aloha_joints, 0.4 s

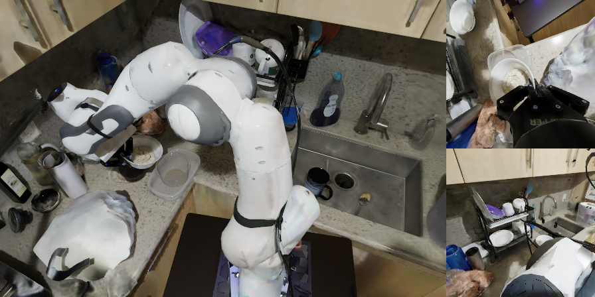R joints 43 19 27 -111 -23 112 22, 249 485 191, 11 -30 -95, -85 47 -25, 8. Camera -328 55 997, 65 11 -75, 16 -99 -1
[0.754, 0.328, 0.468, -1.940, -0.394, 1.953, 0.376, 0.09]

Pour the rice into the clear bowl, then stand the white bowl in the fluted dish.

[0.735, 0.289, 0.477, -1.973, -0.365, 1.990, 0.348, 0.00]
